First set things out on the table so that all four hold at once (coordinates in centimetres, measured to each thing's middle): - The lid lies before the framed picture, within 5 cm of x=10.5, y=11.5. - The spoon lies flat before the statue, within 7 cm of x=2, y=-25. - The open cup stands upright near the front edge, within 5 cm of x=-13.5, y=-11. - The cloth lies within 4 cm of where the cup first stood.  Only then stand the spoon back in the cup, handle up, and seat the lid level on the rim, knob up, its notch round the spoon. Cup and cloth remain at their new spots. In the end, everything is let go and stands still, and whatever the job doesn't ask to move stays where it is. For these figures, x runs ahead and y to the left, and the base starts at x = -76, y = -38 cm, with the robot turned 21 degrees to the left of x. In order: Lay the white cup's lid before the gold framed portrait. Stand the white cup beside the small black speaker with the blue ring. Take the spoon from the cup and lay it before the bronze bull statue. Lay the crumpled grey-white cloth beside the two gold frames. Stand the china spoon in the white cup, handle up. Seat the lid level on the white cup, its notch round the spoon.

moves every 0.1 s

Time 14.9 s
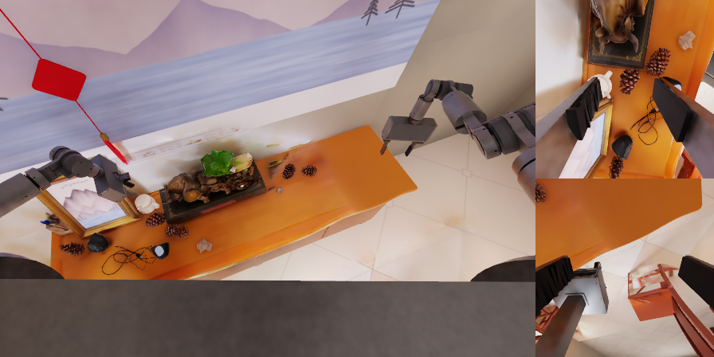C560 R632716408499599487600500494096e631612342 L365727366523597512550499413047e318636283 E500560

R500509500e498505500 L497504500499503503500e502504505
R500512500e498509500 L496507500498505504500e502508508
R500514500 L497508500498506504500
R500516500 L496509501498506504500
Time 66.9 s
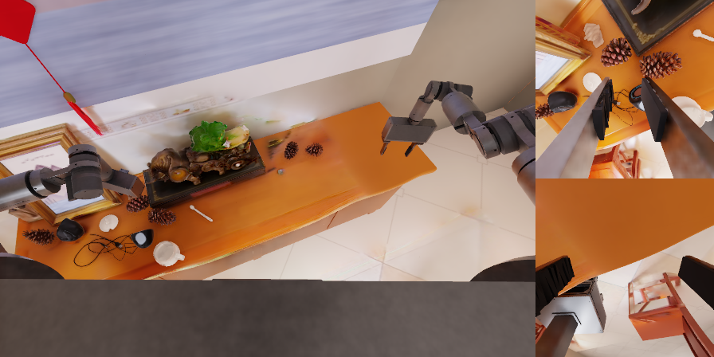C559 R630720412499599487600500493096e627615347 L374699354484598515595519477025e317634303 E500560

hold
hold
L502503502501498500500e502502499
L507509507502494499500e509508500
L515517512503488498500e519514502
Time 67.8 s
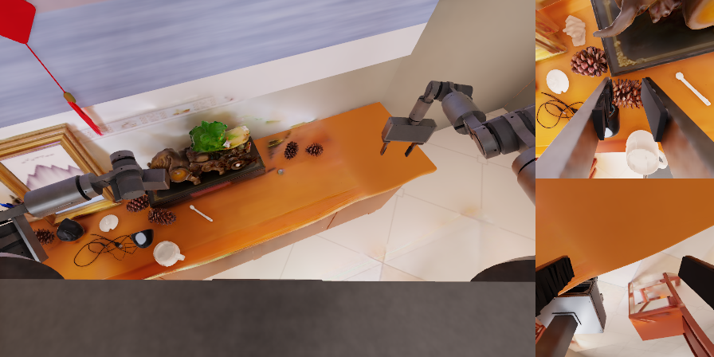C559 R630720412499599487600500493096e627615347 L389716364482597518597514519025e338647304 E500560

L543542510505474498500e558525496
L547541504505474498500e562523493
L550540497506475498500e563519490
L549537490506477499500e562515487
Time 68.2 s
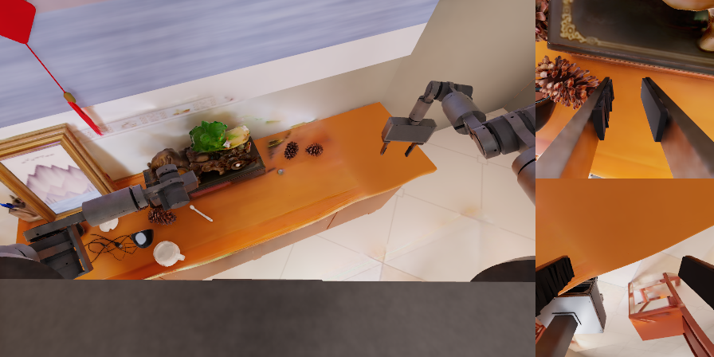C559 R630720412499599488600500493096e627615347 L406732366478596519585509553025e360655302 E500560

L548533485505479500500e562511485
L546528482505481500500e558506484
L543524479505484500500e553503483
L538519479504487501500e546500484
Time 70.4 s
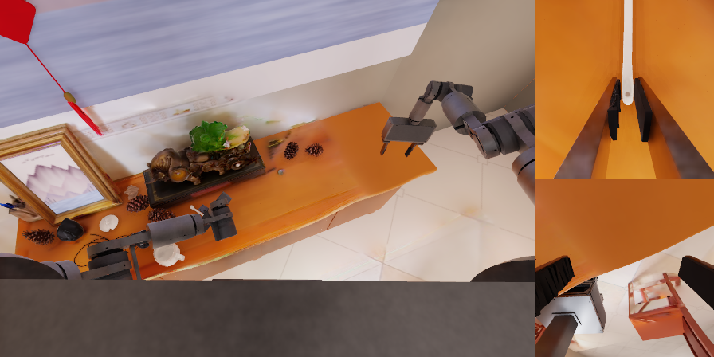C559 R630720412499599488600500493096e627615347 L434758354469593520555500584011e400657291 E500560

L500501500500500500495
L500501500500500500495
L500500499500499500495
L500500499500499500495
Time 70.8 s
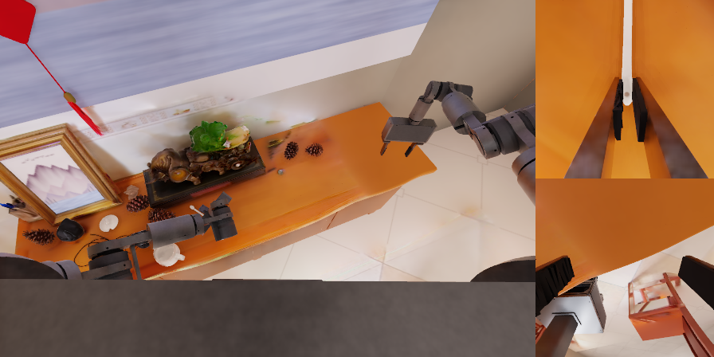C559 R630720412499599488600500493096e627615347 L434758354469593520554500584009e400657291 E500560

L500494500500500500506
L500489500
L491474494493504497500
L482460487487507494500
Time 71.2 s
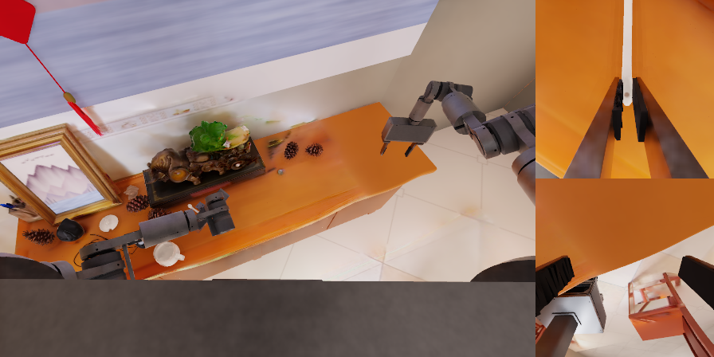C559 R630720412499599488600500493096e627615347 L432749351473595514558505581009e393658291 E500560

L478457486486507492500
L478458487486507491500
L479458487487507491500
L479458487488507491500
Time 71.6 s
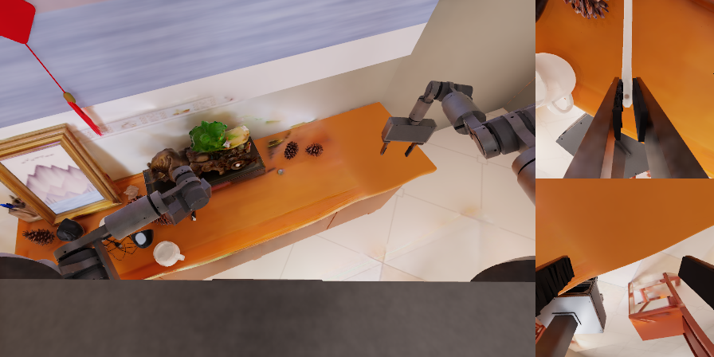C559 R630720412499599488600500493096e627615347 L424732345484599497567513574009e379660291 E500560

L478456487488507490500
L479456487488507490500
L488475494493504494500
L497495500e494498504
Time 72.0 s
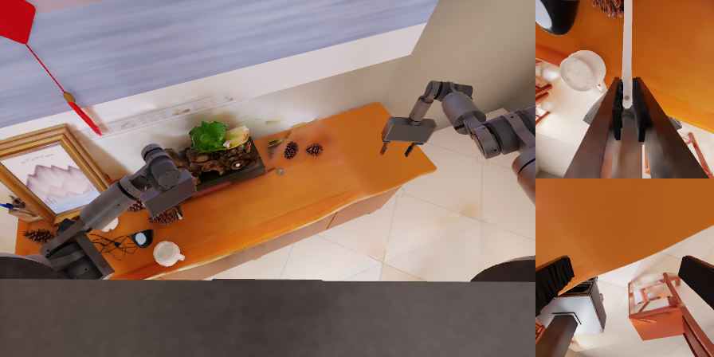C559 R630720412499599488600500493096e627615347 L417716340496598482575514565009e370660294 E500560

hold
hold
hold
hold
Le497500501
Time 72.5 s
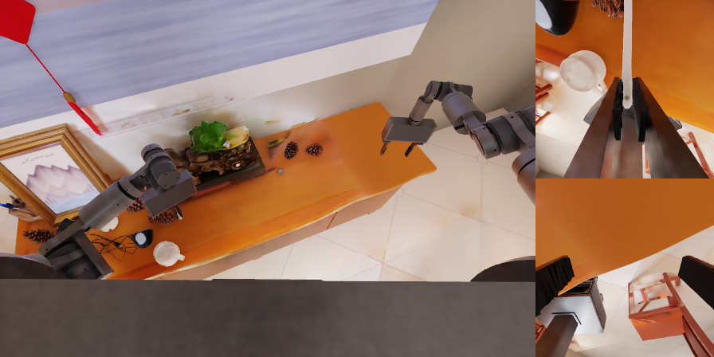C559 R630720412499599488600500493096e627615347 L416716340496598482575515565009e368659294 E500560

L499502497499503497500e487498502
L498504492498506494500e474496503
L495505486497508492500e464494504
L493505478495509490500e456490504
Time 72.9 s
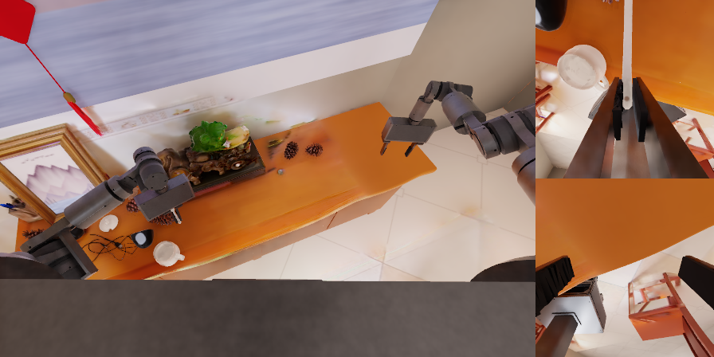C559 R630720412499599488600500493096e627615347 L416718335505597478582508557009e357657296 E500560

L491504470492510489500e452487505
L488502463490509490500e451483504
L486499456489507490500e450480502
L484496453488506490500e452479500
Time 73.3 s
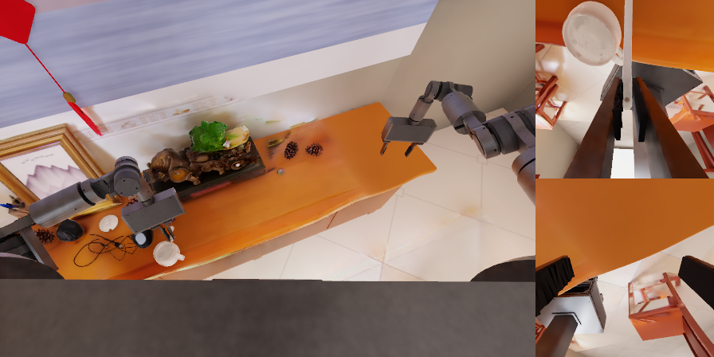C559 R630720412499599487600500493096e627615347 L412718318518591462589501546009e337650297 E500560

L484493455488504492500e458479499
L485492460489502494500e466481499
L488493469492501496500e474485498
L492495482495500498500e485491499
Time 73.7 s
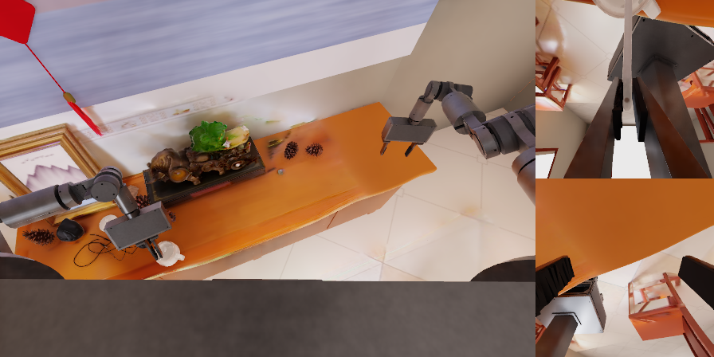C559 R630720412499599487600500493096e627615347 L408714303525583450590499543009e324643296 E500560

L496498493e494496500
L499500498
hold
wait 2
L499506500
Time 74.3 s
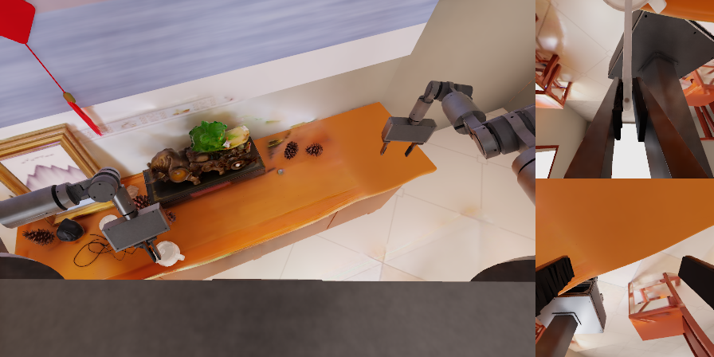C559 R630720412499599487600500493096e627615347 L407714302525582448590500543009e322642296 E500560

L499512501
L499514501
L499514502
L499513502
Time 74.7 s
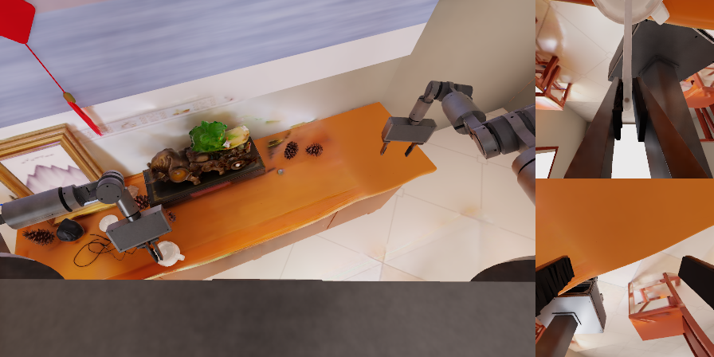C559 R630720412499599487600500493096e627615347 L406720303525582448590500543009e323643296 E500560

L499513501
L499512501
L499512501
L499513501
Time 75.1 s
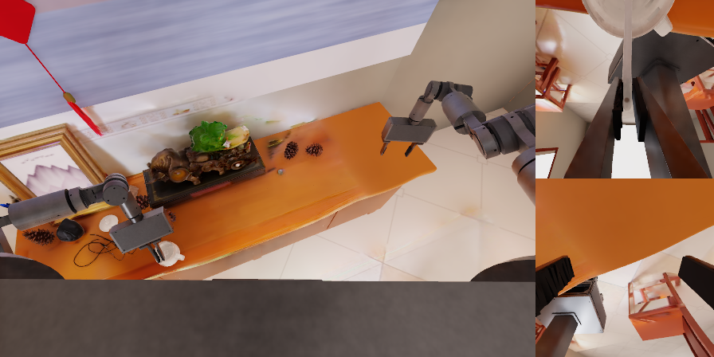C559 R630720412499599487600500493096e627615347 L406726303525582448590500543009e325644296 E500560

L499513501
L499513501
L499514501
L499514501
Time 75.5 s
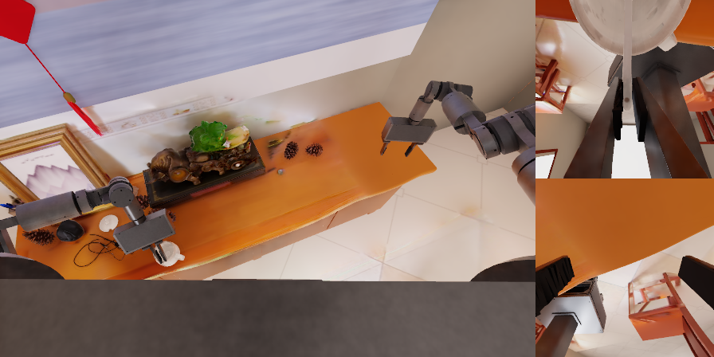C559 R630720412499599487600500493096e627615347 L405732304525582448590500543009e327645296 E500560

L499512501
L500509500
L500507500
L500506500
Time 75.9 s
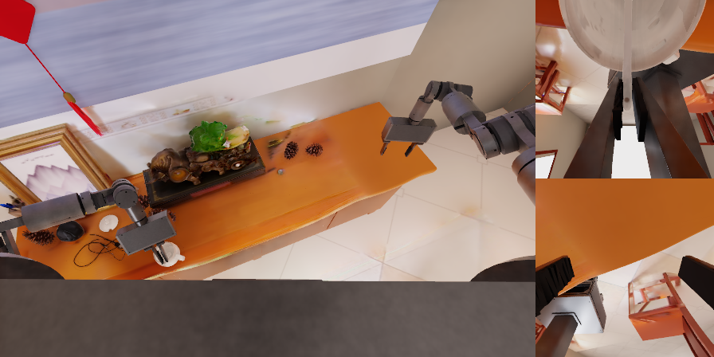C559 R630720412499599487600500493096e627615347 L405735305525582448590500543009e328646295 E500560

L500506500
L500504499500500500514
L500502499500500500505
hold
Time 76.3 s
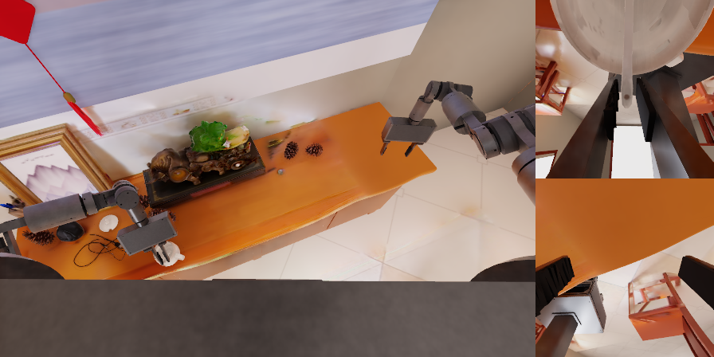C559 R630720412499599487600500493096e627615347 L405737304525582448590500543016e329647295 E500560

hold
L499493503500501500507
L498487506500501500507
L489472510508500503507
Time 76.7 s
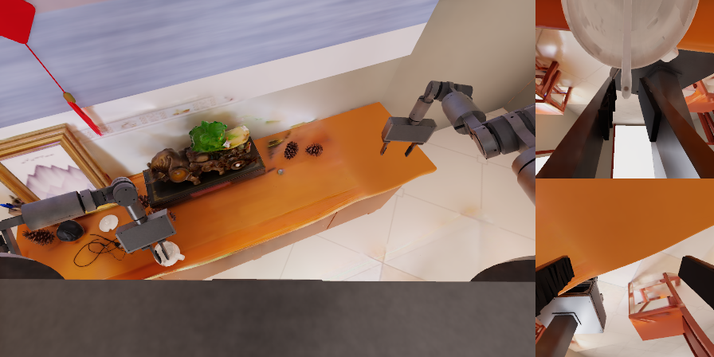C559 R630720412499599487600500493096e627615347 L404732306524583450591500542022e327645296 E500560

L481457512515501506505
L479452512516502507500
L479452513517501507500
L489474507509500504500
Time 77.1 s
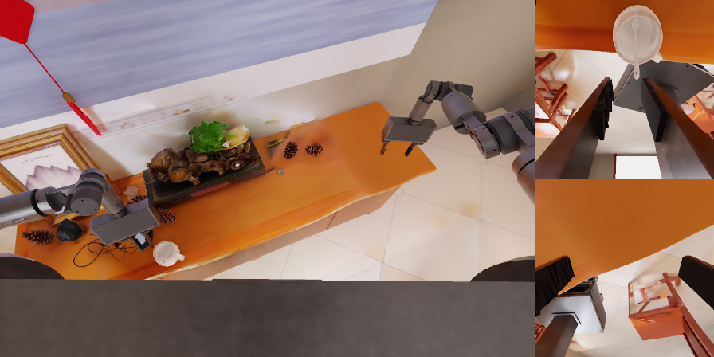C559 R630720412499599487600500493096e627615347 L396714311515594469591499541025e315638295 E500560

L498496500
hold
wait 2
L496504505501500500500e498499498
L485514520503499499500e493498494
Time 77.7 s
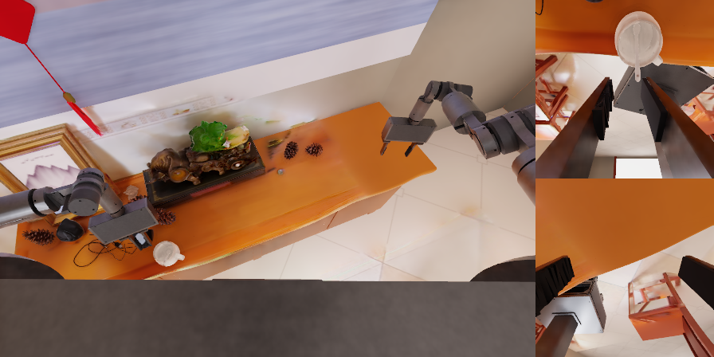C559 R630720412499599487600500493096e627615347 L394715314515595472591498541025e314637294 E500560

L467526536506498500500e488495489
L447535547509498502500e484493485
L428539552511499503500e481491482
L413537549512500505500e481490482
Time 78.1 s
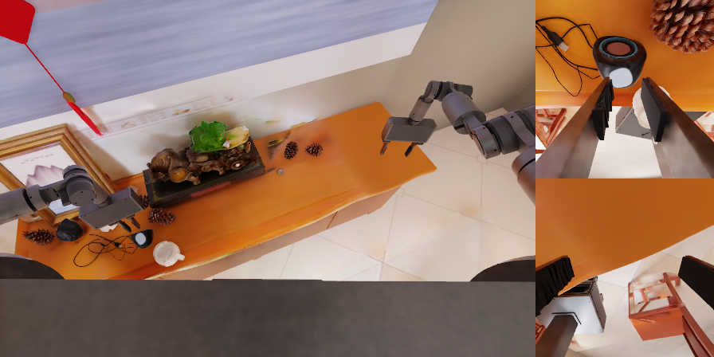C559 R630720412499599487600500493096e627615347 L368730335513598487591494542025e308634288 E500560

L404532543511502508500e482489483
L406524534509503509500e485490486
L424515522507502508500e488491489
L453508510504502505500e492494493
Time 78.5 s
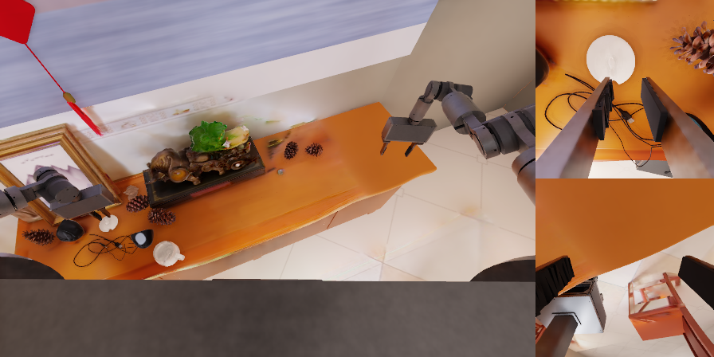C559 R630720412499599487600500493096e627615347 L333739348501600500593499538025e302630282 E500560

L481502503e497498497
L497500500
hold
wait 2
L499506500500499500495
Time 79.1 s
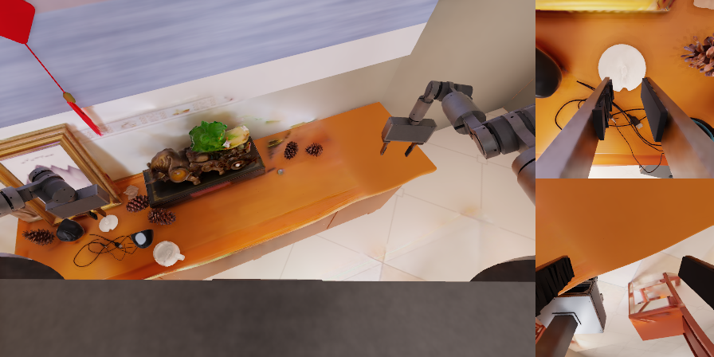C559 R630720412499599487600500493096e627615347 L330740349500600500593500538024e301630282 E500560

L499512500500499500495
L499513499
L499513499
L500514499500499500500
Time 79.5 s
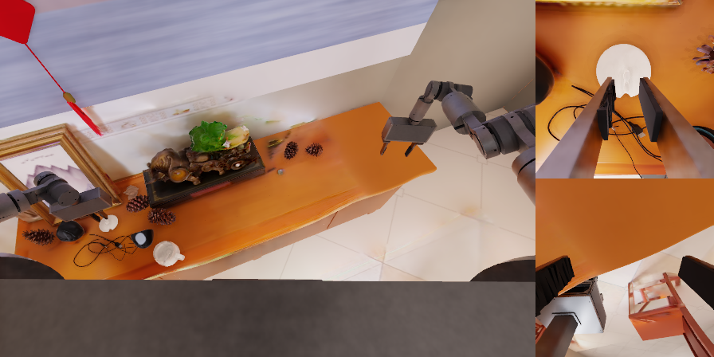C559 R630720412499599487600500493096e627615347 L330746349500600500592500539021e303632282 E500560

L500511499
L500511499
L500513500
L500511500
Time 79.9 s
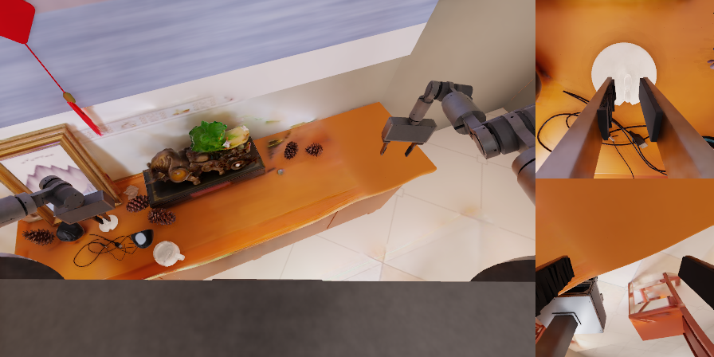C559 R630720412499599487600500493096e627615347 L329751349500600500592500539021e306635282 E500560

L500508500500500500495
L500506500500500500495
L501503500500500500491
L501502500500500500492
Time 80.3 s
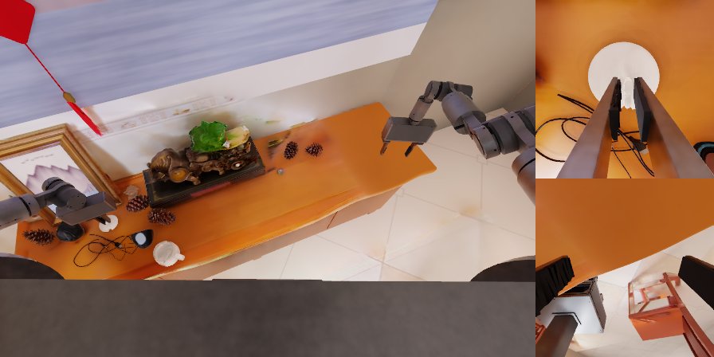C559 R630720412499599487600500493096e627615347 L329753349500600500592500539012e307636282 E500560

L500501500500500500495
L500500500500500500495
L500500500500500500495
L500500500500500500495
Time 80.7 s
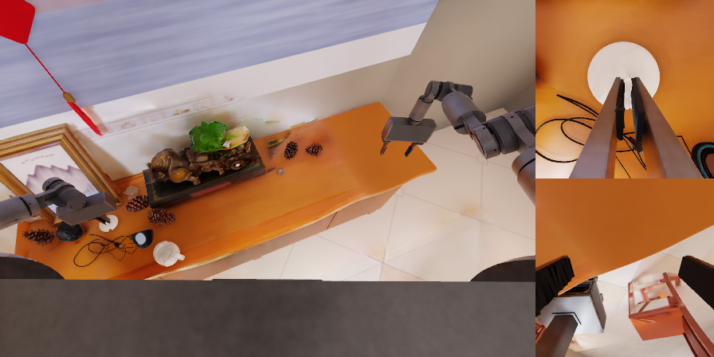C559 R630720412499599487600500493096e627615347 L330753349500600500592500539006e307636282 E500560

L500495500500500500495
L500490500500500500505
L512481493
L526473486500501500500
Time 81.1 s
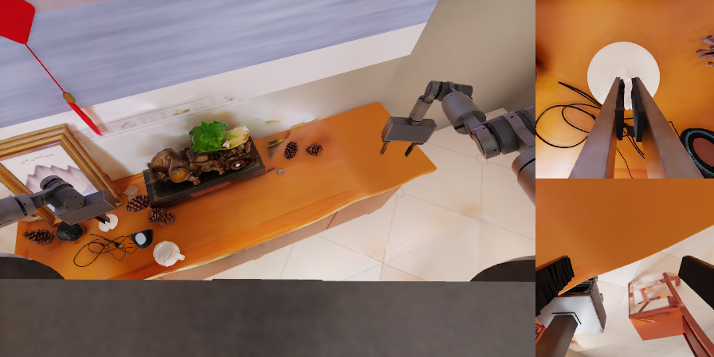C559 R630720412499599487600500493096e627615347 L334747346500600500592500539007e305634281 E500560

L530471484
L529471484500502500500
L530470485
L530471485
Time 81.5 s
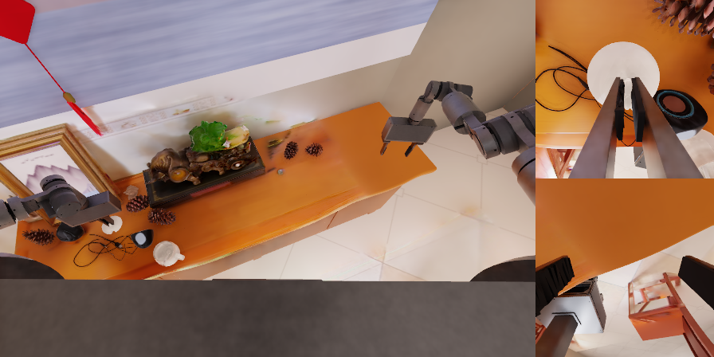C559 R630720412499599487600500493096e627615347 L347734339500600500593500537007e302631278 E500560

L531471484500502500500
L530471485
L517483492
L505496498
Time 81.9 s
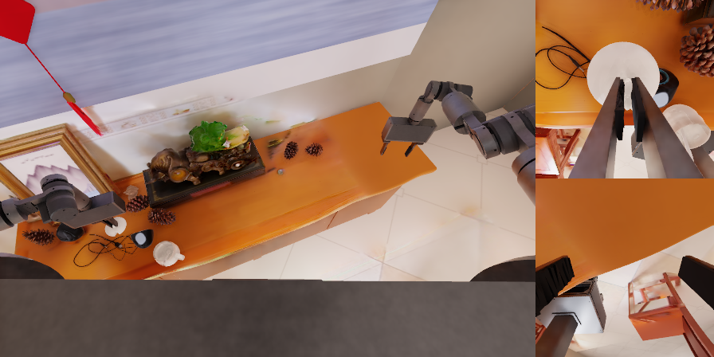C559 R630720412499599487600500493096e627615347 L356724335500600500594500535007e302632278 E500560

hold
hold
L514503492499501500500e507508500
L549509471497501501500e527527499
L586508452e549545498
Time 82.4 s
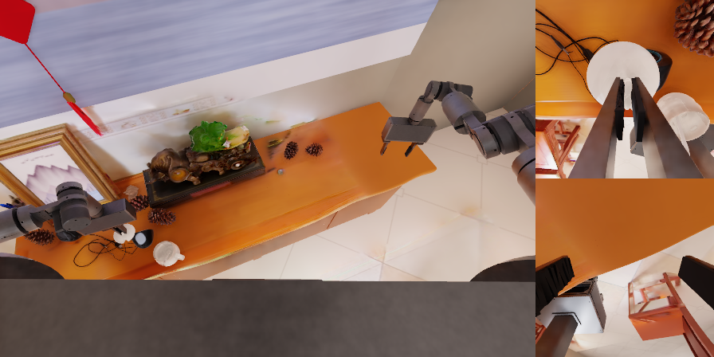C559 R630720412499599487600500493096e627615347 L370727326498600498594503535007e310639278 E500560

L603497449e561549495
L594487456502500498500e561542494
L563486473503500497500e542525495
L526493489e517509498
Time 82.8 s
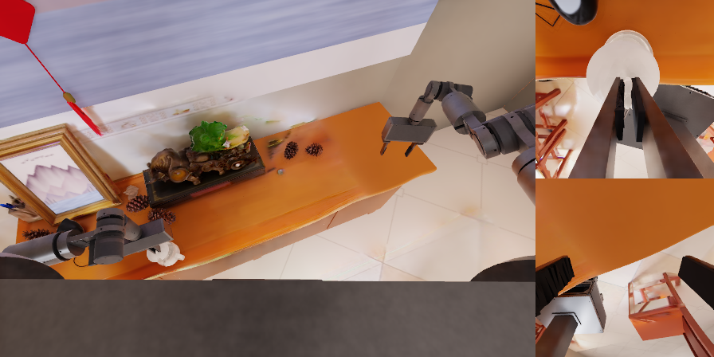C559 R630720412499599487600500493096e627615347 L402723311500600500594500535007e330654276 E500560

L505499497
hold
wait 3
L499505503
L498510507
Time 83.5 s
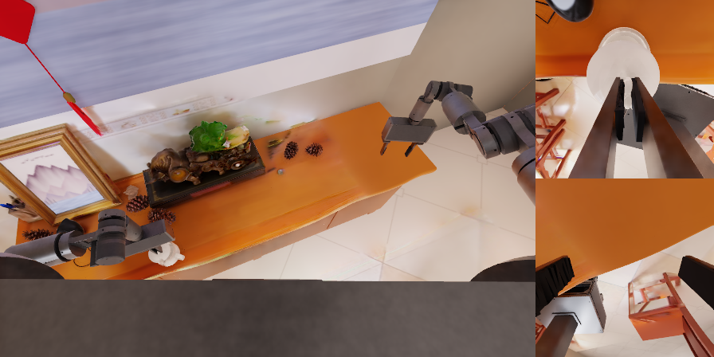C559 R630720412499599487600500493096e627615347 L402724311501600500594499535007e330654276 E500560

L497511508
L497511507
L497511507e504503495
L498512504e505504492
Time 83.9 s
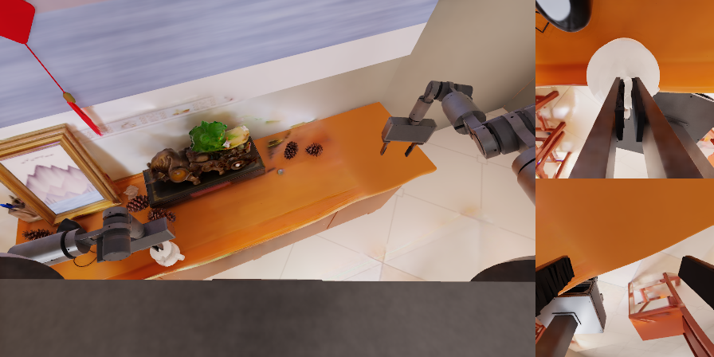C559 R630720412499599487600500493096e627615347 L401729314500600500594500535007e331654275 E500560

L500513499
L499513499
L499510500
L500505500
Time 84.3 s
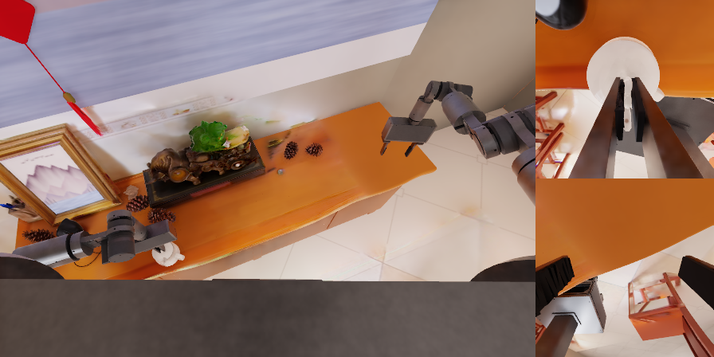C559 R630720412499599487600500493096e627615347 L401734314500600500594500535007e331655274 E500560

L500503500
L500503500
L500503499e505503494
L500502499e505503494
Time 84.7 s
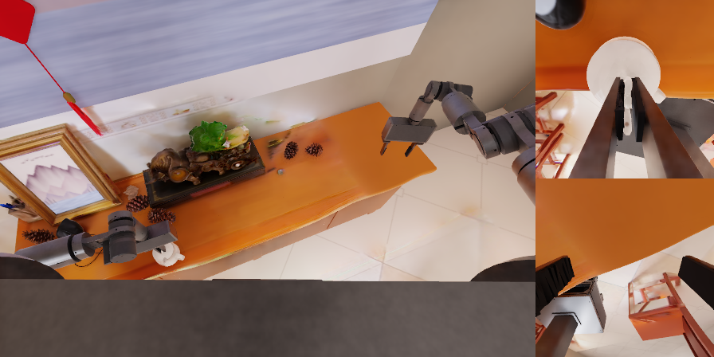C559 R630720412499599487600500493096e627615347 L401735314500600500594500535007e332655273 E500560

L501502499
L500501500500500500514
L500500500500500500507
L500500500500500500508
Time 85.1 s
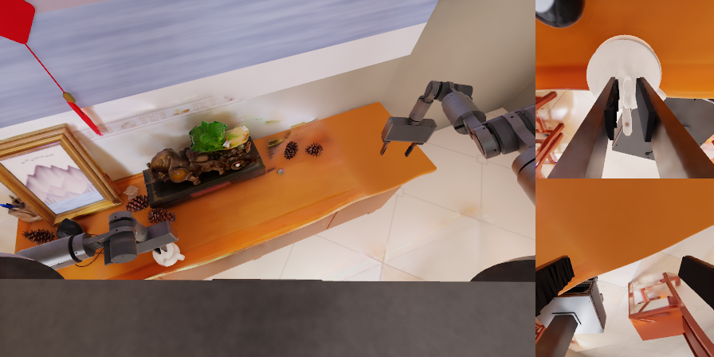C559 R630720412499599487600500493096e627615347 L401735314500600500594500535018e332655272 E500560

L500500500500500500508
L500491500500500500508
L500482500500500500506
L496472511500500500511e502501505
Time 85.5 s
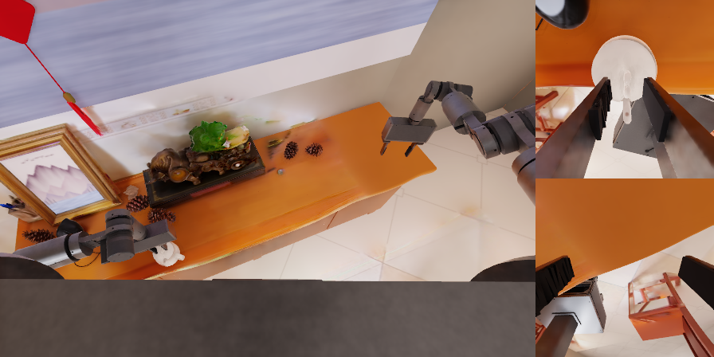C559 R630720412499599487600500493096e627615347 L400729315500600500594500535032e332655273 E500560

L492465522500500500510e502500511
L492462525500500500512
L491462525501500500510
L495479515
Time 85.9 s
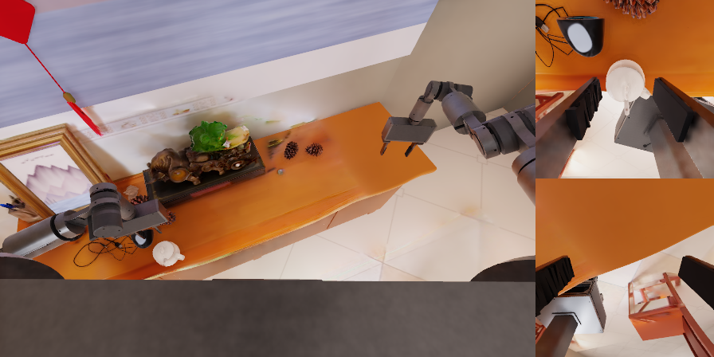C559 R630720412499599487600500493096e627615347 L397715323500600500594500535048e333654279 E500560

L499496504
hold
hold
hold
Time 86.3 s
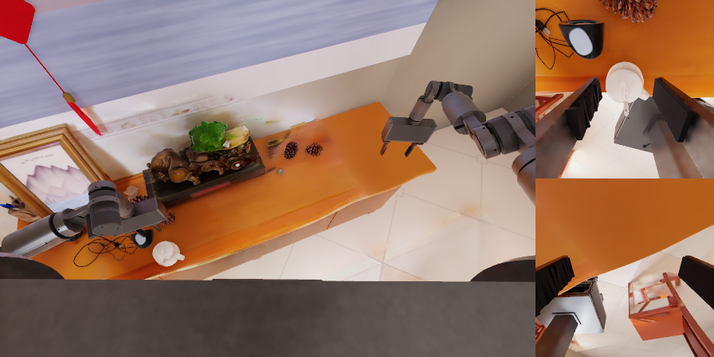C559 R630720412499599487600500493096e627615347 L397714325500600500594500535048e332654280 E500560

hold
hold
hold
hold
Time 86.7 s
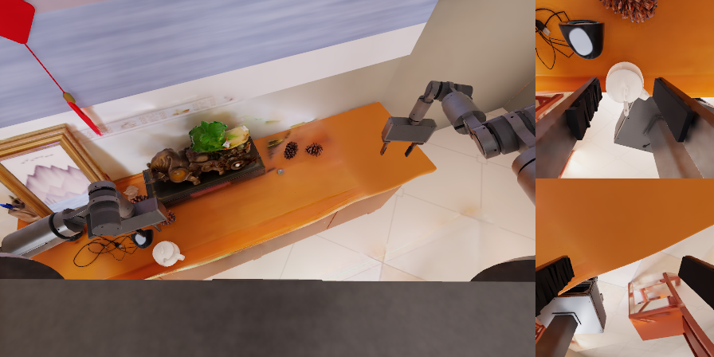C559 R630720412499599487600500493096e627615347 L397714325500600500594500535048e332654280 E500560

hold
hold
hold
hold
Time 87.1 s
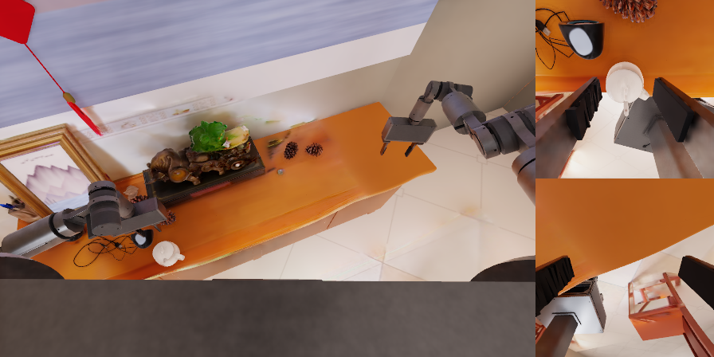C559 R630720412499599487600500493096e627615347 L397714325500600500594500535048e332654280 E500560

done
